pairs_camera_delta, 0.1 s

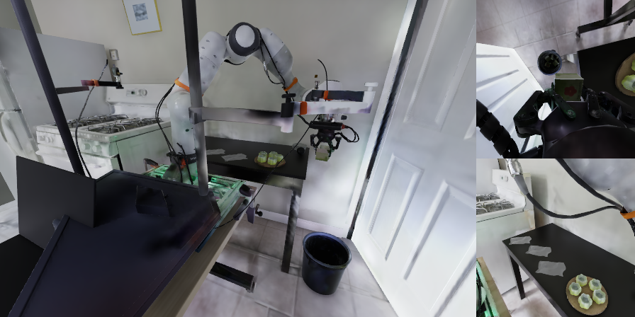R 434 -22 946, 3 94 34, -80 -18 57, 58. Camera 446, 0 -93 -38

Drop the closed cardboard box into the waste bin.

position x=+73 y=+18 z=-35 rotation rx=+2.0 ry=+1.7 rz=+2.5 grip=-40
